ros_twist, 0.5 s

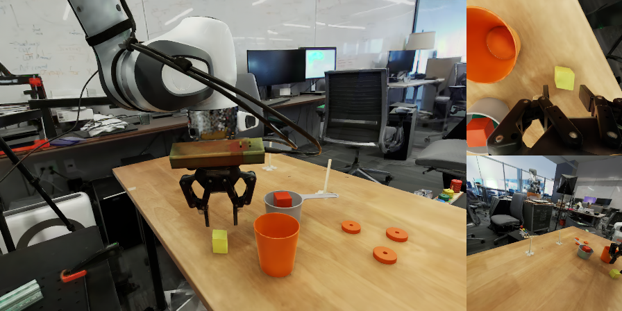R 408 28 61, 0 0 -100, -84 54 0, 51. Camera 207 -354 326, 50 81 -30, 84 -54 -6

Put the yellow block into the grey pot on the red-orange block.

twist: {linear: {x: 0.000, y: 0.001, z: 0.000}, angular: {x: 0.00, y: 0.00, z: 0.00}}
gripper: {position: 0.050}
